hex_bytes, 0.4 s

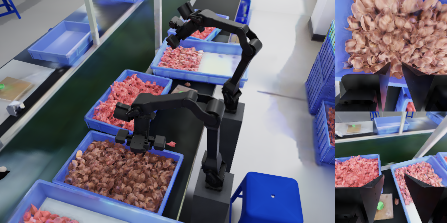R 14 700 1273, -61 69 39, 51 -4 86, 46. L -115 870 690, -11 98 -15, -98 -8 16, 21. Camera 968, -1 68 73, 100 1 0

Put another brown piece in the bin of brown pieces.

80080080080080080078B7D67E48D4800800800FFF
